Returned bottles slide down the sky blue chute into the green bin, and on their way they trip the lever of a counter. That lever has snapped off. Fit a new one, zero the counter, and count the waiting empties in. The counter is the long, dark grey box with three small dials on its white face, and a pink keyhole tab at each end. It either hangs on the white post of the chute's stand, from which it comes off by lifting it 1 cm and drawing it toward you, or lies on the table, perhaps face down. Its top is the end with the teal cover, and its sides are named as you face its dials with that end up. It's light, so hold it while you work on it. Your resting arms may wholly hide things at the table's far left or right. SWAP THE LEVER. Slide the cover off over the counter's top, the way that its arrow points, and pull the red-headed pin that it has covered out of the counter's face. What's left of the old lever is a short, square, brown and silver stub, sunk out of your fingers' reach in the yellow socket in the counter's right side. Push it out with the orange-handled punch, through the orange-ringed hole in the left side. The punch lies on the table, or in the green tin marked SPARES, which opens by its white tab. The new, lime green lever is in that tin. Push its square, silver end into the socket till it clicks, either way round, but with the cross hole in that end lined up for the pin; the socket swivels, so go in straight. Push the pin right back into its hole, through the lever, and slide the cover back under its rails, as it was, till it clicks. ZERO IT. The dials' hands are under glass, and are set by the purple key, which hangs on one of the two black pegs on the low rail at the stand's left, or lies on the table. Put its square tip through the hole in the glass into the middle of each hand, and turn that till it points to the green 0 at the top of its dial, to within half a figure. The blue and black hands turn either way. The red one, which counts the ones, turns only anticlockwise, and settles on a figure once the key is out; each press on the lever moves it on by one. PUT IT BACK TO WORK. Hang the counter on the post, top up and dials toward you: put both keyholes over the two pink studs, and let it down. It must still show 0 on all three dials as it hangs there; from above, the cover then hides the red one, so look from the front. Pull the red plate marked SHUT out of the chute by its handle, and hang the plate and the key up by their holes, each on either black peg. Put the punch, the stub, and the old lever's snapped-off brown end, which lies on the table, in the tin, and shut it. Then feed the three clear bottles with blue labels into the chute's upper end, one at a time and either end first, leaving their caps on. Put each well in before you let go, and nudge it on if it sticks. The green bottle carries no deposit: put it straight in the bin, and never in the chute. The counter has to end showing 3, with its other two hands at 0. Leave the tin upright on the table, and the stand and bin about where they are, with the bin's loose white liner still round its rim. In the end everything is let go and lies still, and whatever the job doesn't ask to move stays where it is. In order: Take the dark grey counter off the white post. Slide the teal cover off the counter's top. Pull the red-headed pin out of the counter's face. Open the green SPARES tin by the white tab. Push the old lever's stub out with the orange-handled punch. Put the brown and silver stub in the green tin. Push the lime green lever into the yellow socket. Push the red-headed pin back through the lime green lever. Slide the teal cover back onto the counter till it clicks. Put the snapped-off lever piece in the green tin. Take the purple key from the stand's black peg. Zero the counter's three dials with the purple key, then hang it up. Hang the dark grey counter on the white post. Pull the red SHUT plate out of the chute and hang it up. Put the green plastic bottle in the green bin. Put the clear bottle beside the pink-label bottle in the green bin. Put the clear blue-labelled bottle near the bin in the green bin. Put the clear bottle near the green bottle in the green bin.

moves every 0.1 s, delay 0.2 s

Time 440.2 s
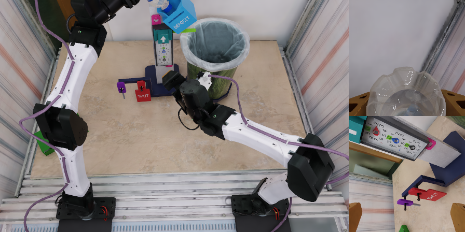C561 R502676381462536585552584488086 L478611428569479569557457430054

L499489494503500498500
hold
L500507505
L500509506497500501500
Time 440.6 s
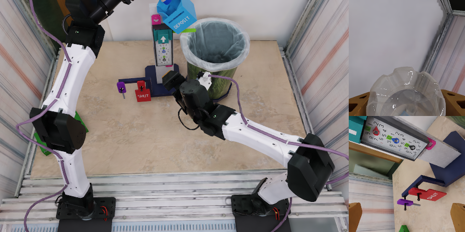C561 R502676381462536585552584488086 L478602423568471568556461427054

L501508505
L500508505
L500508505
L500508505
L500507505
L501507505
L501507505
L501506504
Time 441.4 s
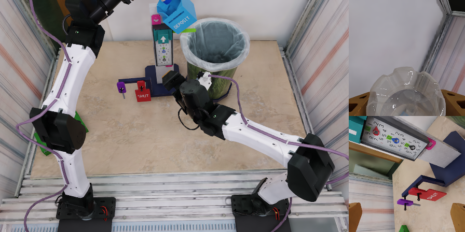C561 R502676381462536585552584488086 L478602423568471568556461427054

L501505504
L501503503
L501502502
L500501502
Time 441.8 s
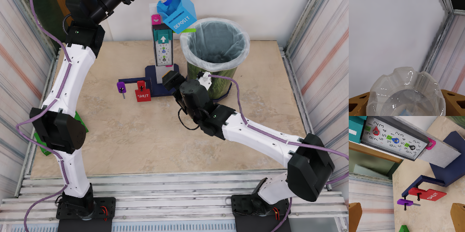C561 R502676381462536585552584488086 L478603423568473568556460428054

hold
L500497498
L500495497
L500495497
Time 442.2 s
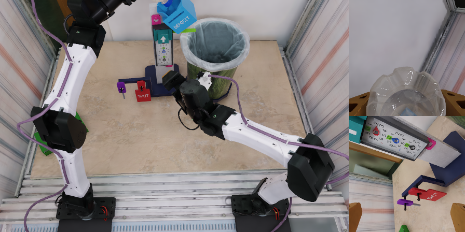C561 R502676381462536585552584488086 L478605424568474569556459428054

L500495497
L500496498
L500498498
L500498499
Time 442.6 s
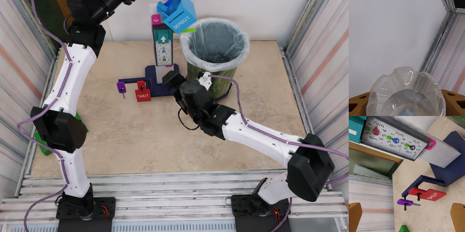C561 R502676381462536585552584488086 L478605424568474568556459428054

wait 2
L503503499501499500500
L505507499501498501500
L507511500501497501500
L509513499501496501500
L510510497503496500500
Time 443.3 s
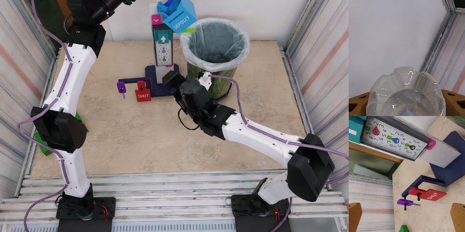C561 R502676381462536585552584488086 L478606424568474569557459428054

L509504494505496500500
L507499493506496499500
L506495491507497499500
L506496492506497498500
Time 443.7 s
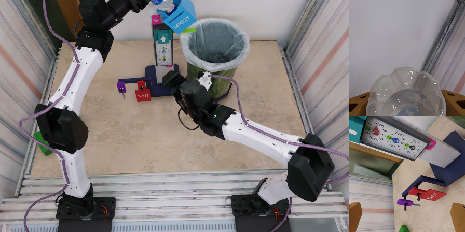C561 R502676381462536585552584488086 L483614427568479570558458431054

L506498492506497498500
L507498492505497498500
L507499493505497498500
L503495493505497499500
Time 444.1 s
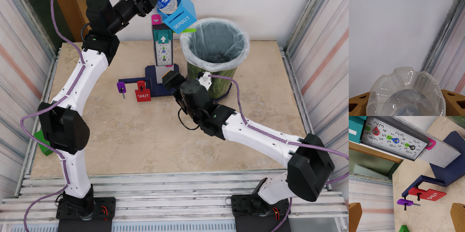C561 R502676381462536585552584488086 L487618427568478570558459430054

L502495493505497499500
L502496493505497498500
L504498494505498498500
L503497493505498498500
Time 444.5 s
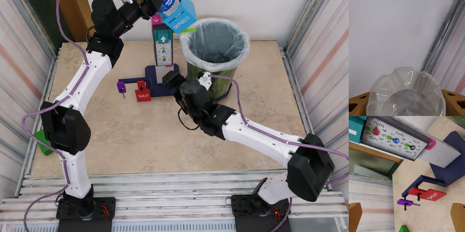C561 R502676381462536585552584488086 L489620427567478570559459431054

L502495494505498499500
L502497495504498499500
L504499495504498499500
L504501495503498499500
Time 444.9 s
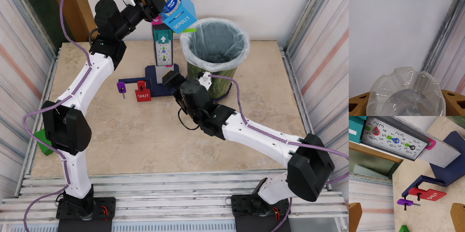C561 R502676381462536585552584488086 L490621426567477570559459430054

L503500496503498499500
L500498496503498499500
L499497496503498499500
L499497496503498499500
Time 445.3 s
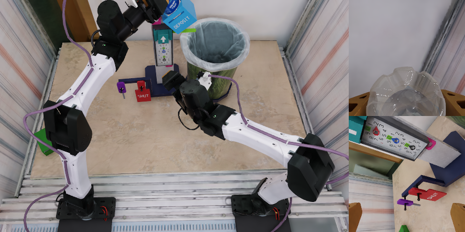C561 R502676381462536585552584488086 L492622426567477570559460430054

L499497496503498499500
L499496496503499499500
L499492495503499499500
L498491495
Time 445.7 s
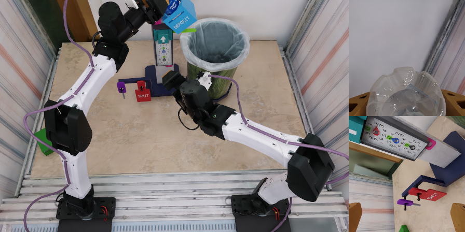C561 R502676381462536585552584488086 L492623427566476571560460431054

L499492495
L499493495
L499493496
L499494497
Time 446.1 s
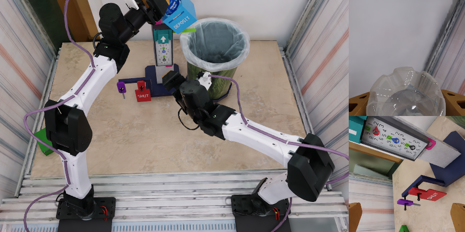C561 R502676381462536585552584488086 L492623426566475571560461431054

L499498499
L500500500
hold
hold
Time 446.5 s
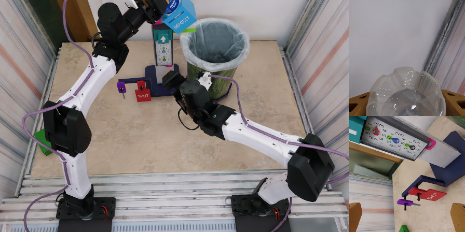C561 R502676381462536585552584488086 L491621425565474571560461430054

L500501500500501500516
L500501500500501500516
L500501500500501500511
hold
hold
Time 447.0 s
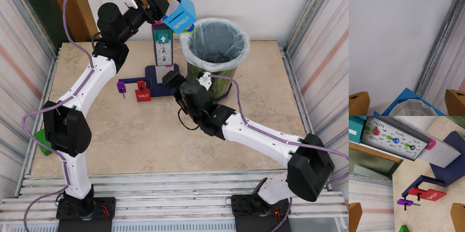C561 R502676381462536585552584488086 L491621425565474571560462430069

hold
hold
hold
hold
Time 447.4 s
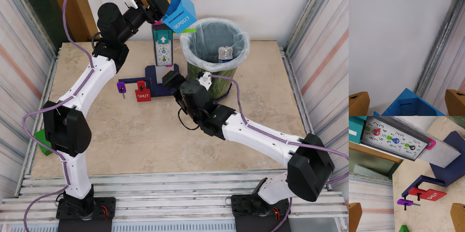C561 R502676381462536585552584488086 L491621425565473571560462430069

hold
L493503491
L485505483501500499500
L478507474
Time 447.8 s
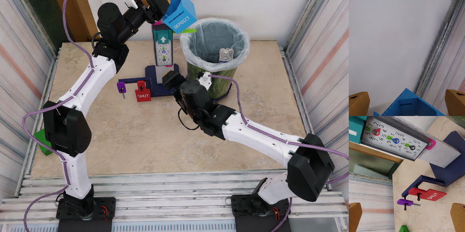C561 R502676381462536585552584488086 L491621425565474571560462430069

L471502470502500499500
L469499470503500498500
L470500471
L477502477
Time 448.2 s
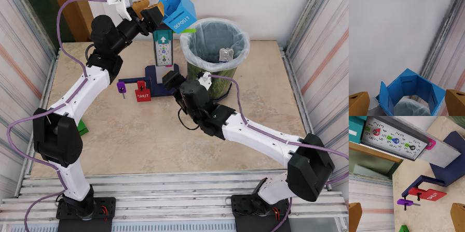C561 R502676381462536585552584488086 L485627417565476572561461431069

L483503482
L490502491
L495501496
L498500499
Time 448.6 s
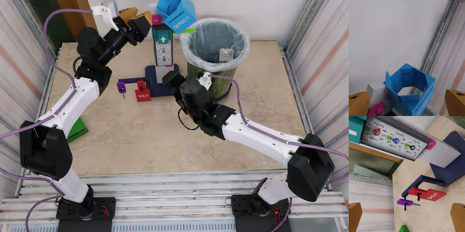C561 R502676381462536585552584488086 L478627410565473571561462430069

L498501500
L498502501
L498502501
L497502501
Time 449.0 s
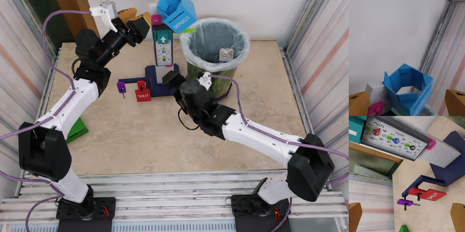C561 R502676381462536585552584488086 L478627409565472570560463429069

L498501501
hold
hold
hold
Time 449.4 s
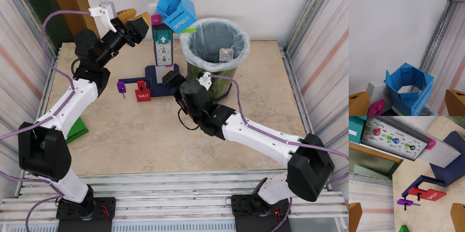C561 R502676381462536585552584488086 L477627409565473571560461430069

L491519499490498504495
L482538497481495507495
L466558491472491511490
L457571487467488514490
L451580485465486516490
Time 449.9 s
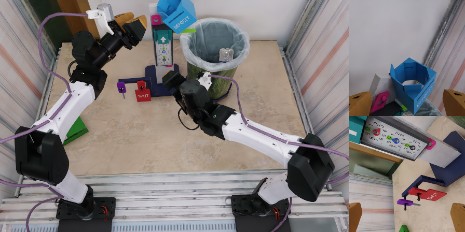C561 R502676381462536585552584488086 L474631407564479574562458434063

L449585483464485516490
L449589482464484517490
L447590480464483517490
L446589477465483518490
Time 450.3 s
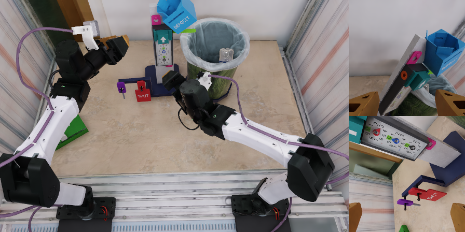C561 R502676381462536585552584488086 L459647400555507583574449456048

L444586474465484518490
L443584471465484518490
L442581468465484518490
L442580465465484518490
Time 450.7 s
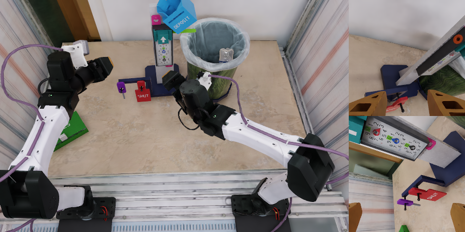C561 R502676381462536585552584488086 L442667394538538584585449484033

L441578462464485518490
L440575461464485518490
L439575460463485518492
L440577462463486517500
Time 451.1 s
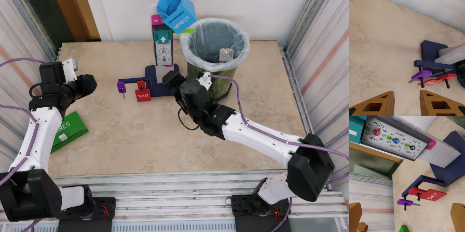C561 R502676381462536585552584488086 L425685386518564575591460513018

L441578462462487516500
L449571462464490513500
L457564462466493511500
L468556465471495508500
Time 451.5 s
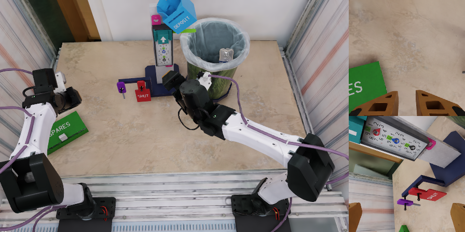C561 R502676381462536585552584488086 L406702379497583556590478537012

L475551469475497507500
L485546474480499505500
L492542478484500504500
L495531484488501503500
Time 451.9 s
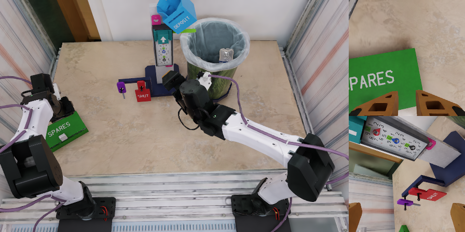C561 R502676381462536585552584488086 L397715373488591539588492547012

L495521490491501503500
L495515494492502503500
L495514493492502503500
L496515492492502502500
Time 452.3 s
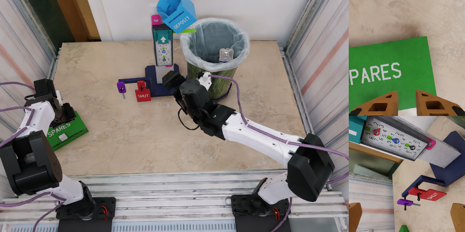C561 R502676381462536585552584488086 L396720370487593533588495548012

L496514492492501502500
L497511493493501502500
L498507494495501501500
L499503495497501501500
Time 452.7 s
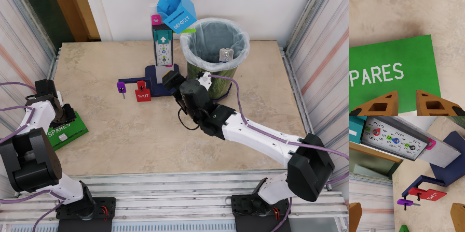C561 R502676381462536585552584488086 L395723369486594530588498547012

L500501496
L501501497
L502501497
L502501497
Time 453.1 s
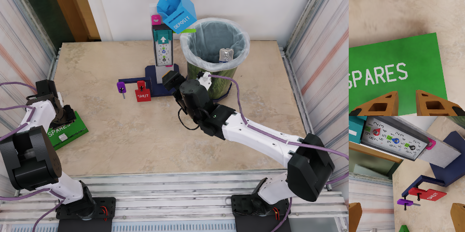C561 R502676381462536585552584488086 L395724369485595528589500546012

L502501497
L501501498
hold
hold
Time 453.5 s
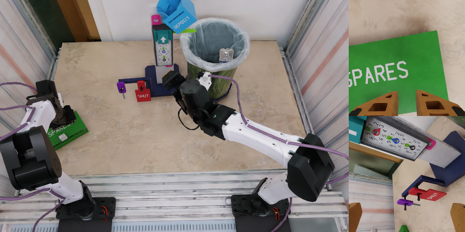C561 R502676381462536585552584488086 L395724368485595527589500546012

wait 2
L500505501
L499511501
L499516501
L498519502
L497517505503500501500
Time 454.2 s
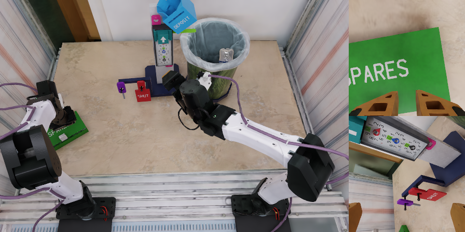C561 R502676381462536585552584488086 L395726367486596525589501546012

L497513508505500501500
L497509509506500501500
L497507510506500501500
L497507510505500501500
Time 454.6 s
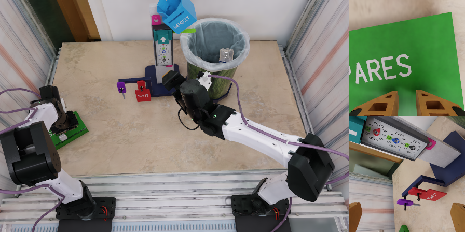C561 R502676381462536585552584488086 L395731365487597523589501547012

L498506509505501501500
L498508508504501501500
L498508507504500501500
L498507508504500501500
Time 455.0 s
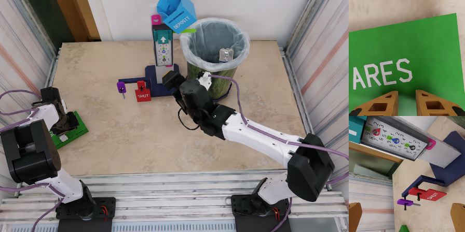C561 R502676381462536585552584488086 L395734366486596524588501547012

L498505507504500501500
L499505506503500501500
L499505504
L499505504
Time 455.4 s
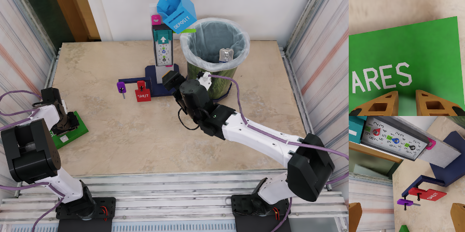C561 R502676381462536585552584488086 L395734367486596525588501547012

L500505504
L500505502
L501505500
L501505498
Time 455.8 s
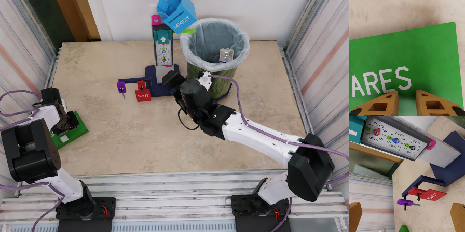C561 R502676381462536585552584488086 L394734368485595527588501547012

L502505497
L502505496
L502505496
L502505496
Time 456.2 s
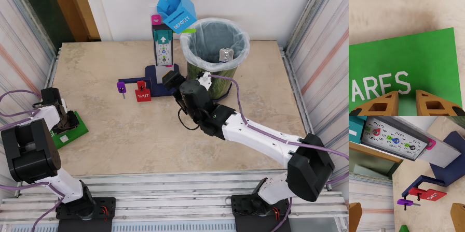C561 R502676381462536585552584488086 L394734369485595529588500547012

L502505496
L504494490496500498500
L506483485493500497500
L506469484493500497511
L506454486494500497511
L502439495499500499540
L500429503503500501538
